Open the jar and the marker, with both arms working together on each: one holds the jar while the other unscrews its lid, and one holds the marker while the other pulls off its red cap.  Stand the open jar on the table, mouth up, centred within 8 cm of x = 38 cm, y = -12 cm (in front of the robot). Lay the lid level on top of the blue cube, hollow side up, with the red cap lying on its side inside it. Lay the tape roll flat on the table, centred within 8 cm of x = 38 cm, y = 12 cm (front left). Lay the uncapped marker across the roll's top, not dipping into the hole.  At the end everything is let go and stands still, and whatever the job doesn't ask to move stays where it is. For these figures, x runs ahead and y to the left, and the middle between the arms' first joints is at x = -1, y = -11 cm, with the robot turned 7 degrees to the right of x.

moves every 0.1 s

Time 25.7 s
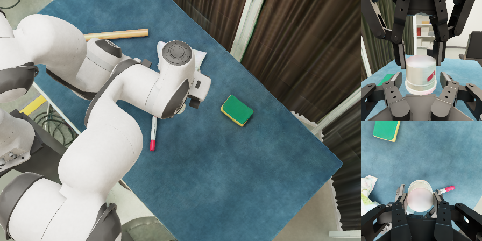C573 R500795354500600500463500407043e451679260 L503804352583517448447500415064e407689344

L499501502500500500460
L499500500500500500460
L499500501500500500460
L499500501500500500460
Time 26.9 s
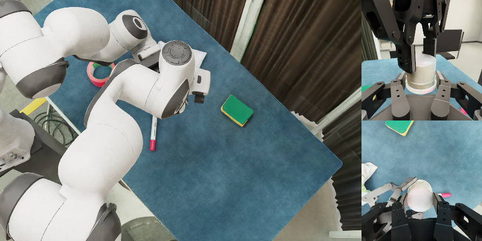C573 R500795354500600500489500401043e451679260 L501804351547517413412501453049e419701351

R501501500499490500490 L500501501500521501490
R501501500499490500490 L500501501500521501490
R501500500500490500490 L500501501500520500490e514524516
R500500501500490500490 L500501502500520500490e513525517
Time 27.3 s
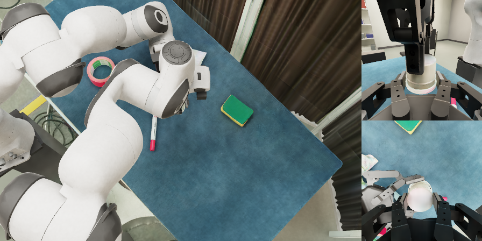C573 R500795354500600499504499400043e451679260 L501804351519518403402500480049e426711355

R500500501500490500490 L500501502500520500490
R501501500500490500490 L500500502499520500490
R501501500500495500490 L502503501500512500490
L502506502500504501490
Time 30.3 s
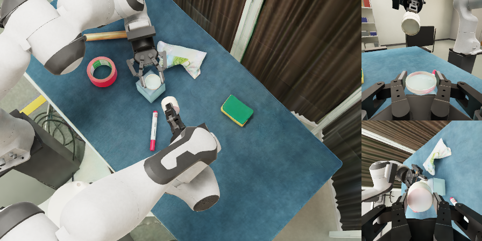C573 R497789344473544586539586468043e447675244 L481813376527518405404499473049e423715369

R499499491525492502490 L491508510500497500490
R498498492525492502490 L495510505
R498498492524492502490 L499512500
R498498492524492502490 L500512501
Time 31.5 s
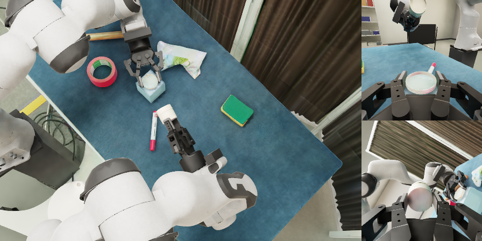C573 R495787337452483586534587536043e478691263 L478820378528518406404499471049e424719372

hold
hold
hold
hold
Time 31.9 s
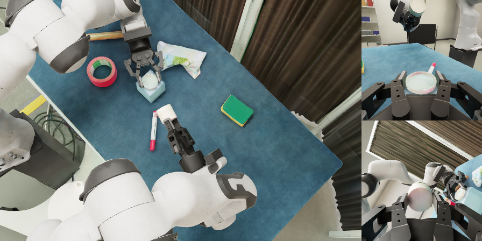C573 R495787337452483586534587536043e478691263 L478820378528518406404499471049e424719372

hold
hold
L500500500500500500519
L500500500500500500519
L500500501500500500519
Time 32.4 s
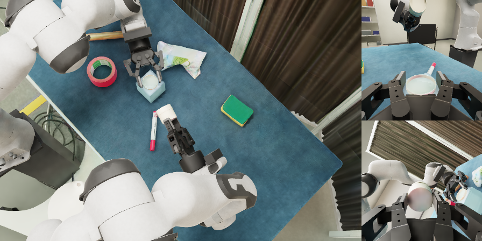C573 R495787337452483586534587536043e478691263 L478820378528518406404499471059e424719372

L500500501500500500513
L500487499500500500505
L501474497
L504458485500497500500
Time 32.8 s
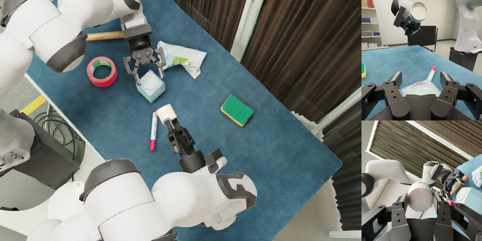C573 R495787337453483586534587536043e478691263 L479813377529517406404500471068e421714370

L506452473501494500500
L508453462501492500508
L509455461501492501508
L510460465500492501509
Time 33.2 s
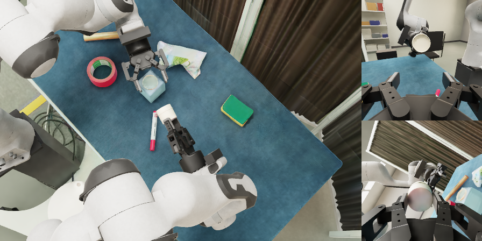C573 R495787337453483586534587536043e478691263 L483794364538518409408500461076e411696359

L509464467500492500500e461464480
L510477468500493500500e468474485
L511487470500494500500
L510498477500496501500
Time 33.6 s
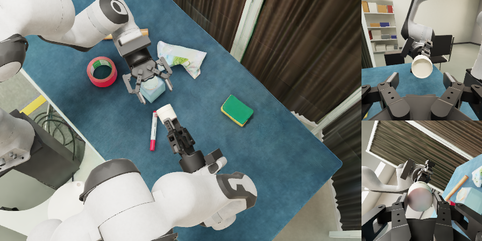C573 R495787337453483586534587536043e478691263 L488785351546517413411500453079e400686352

L509502482500497501500
L504500493
L500499498
hold
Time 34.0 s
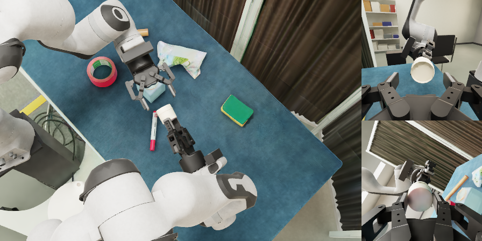C573 R495787337453483586534587536043e478691263 L490786348548518414413500452079e399685351

hold
hold
hold
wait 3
L504500491501501500492
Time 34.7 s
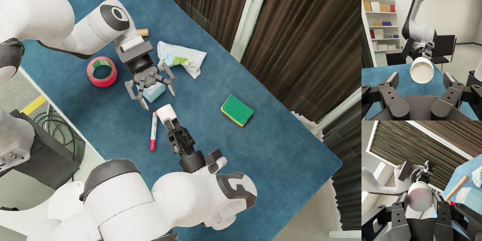C573 R495787337453483586534587536043e478691263 L490786348547518414412500452078e399685350

L508501482501501500492
L510501479500500500487
L509502484500499500494
L504501494500500500460
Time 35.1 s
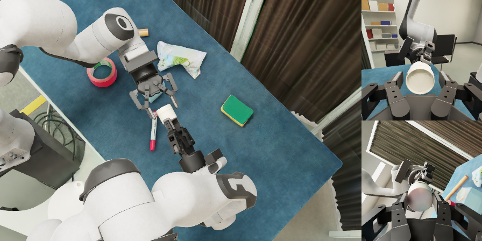C573 R495787337453483586534587536043e478691263 L492786341547518414412500452064e399685348

L502499498500500499460
L501499501500500499460
L500500501500500500460
L500500500500500500460
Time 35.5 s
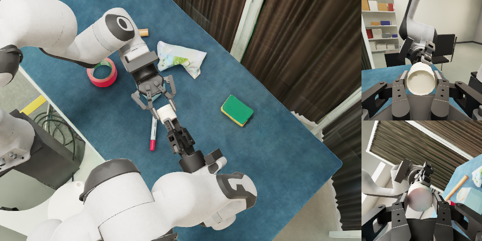C573 R495787337453483586534587536043e478691263 L493786341547519414412500452044e399685348

L500500500500500500460
R500500500500500500523 L500500500500500500460
R500500500500500500523
R500500499500500500523
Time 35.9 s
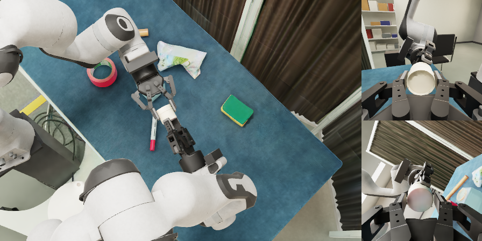C573 R495787337453483586534587536049e478691263 L493786341547519414412500453044e399685348

R500500499500500500517
R503505490499500500508 L494500509
R506509482 L487500518
R506507484 L480508518508500504490
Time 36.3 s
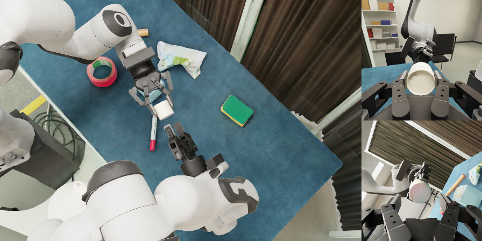C573 R497789333453484587535587534066e479691262 L489787346547521414412500452044e397684349

R502502494 L478516510516500509490
R498500503 L478523500522500512490
R498501502 L475526500523500512490
L471532504524500513490
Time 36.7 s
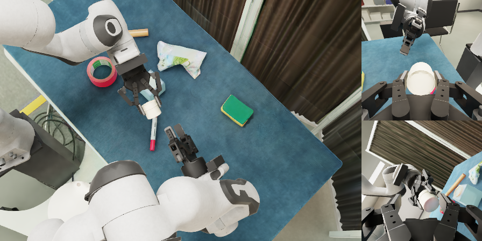C573 R497789333453484587534587535066e480692262 L480798348540553425412500453044e386679346

L471530503524499513490
L474529502524499513490
L473530502524500513490
L476532503524500513490
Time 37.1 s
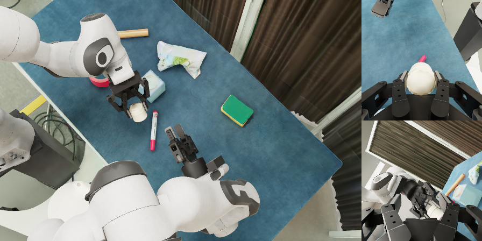C573 R497789333453484587534587535066e480692262 L468810349527582450412500452044e378676343

L478532503524500513490
L482533502523500513490
L485534502523499513490
L491532504522499512490
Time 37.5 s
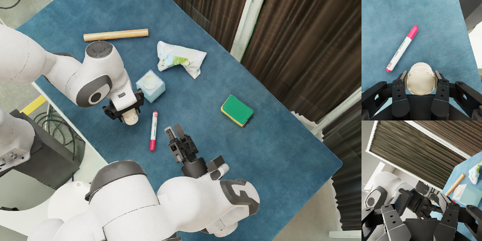C573 R497789333453484587534587535066e480692262 L461824350511597480412500452044e383677339

L494530503520500510490
L498523503515500508490
L500519503512499506490
L502511502506500503490
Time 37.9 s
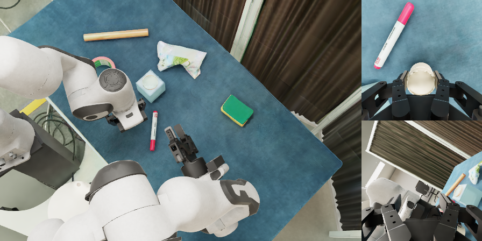C573 R497789333453484587534587535066e480691262 L460833351500600499412500452044e392680335

L501507502
R498505498493498493500 L500505502
R496511496487496487500 L500504501
R492514498482494483494 L501504499
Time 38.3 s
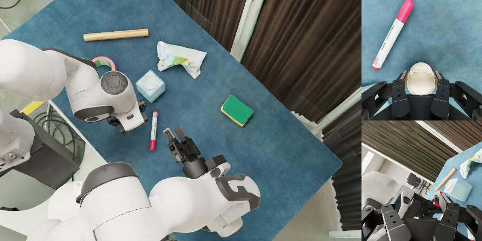C573 R496793332449496586542586528066e477689261 L460835351500600500412500452044e394681334

R487515499481495483494 L501503500
R484522499480495482492 L501502501500500500522
R485520499480495482500 L500501501500500500522
R487519499480495482494 L500500501500500500522
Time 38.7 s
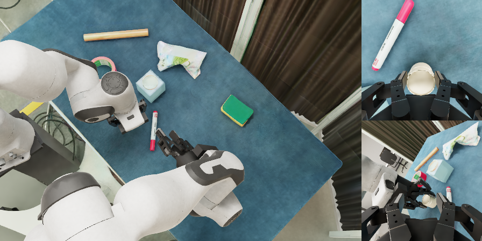C573 R491801332446538575564576508056e462680255 L460835351500600500412500452054e394681334

R487519499481495482500 L500500501500500500516
R486519498481495483493 L500489500500500500508
R487520498480496482500 L500478500
R489520498480496482494 L499464499497498499500
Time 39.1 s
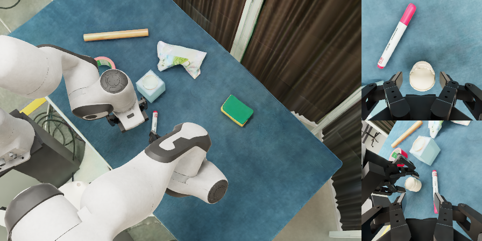C573 R486810331455569556582557495049e452677251 L461829351501600500412501452066e388679336

R487520498481495482500 L498459500494498497500
R489520497481495482494 L497454501488496493491
R492520497480496481500 L495450501483495489491
R492519498480496481495 L486455510480494487487
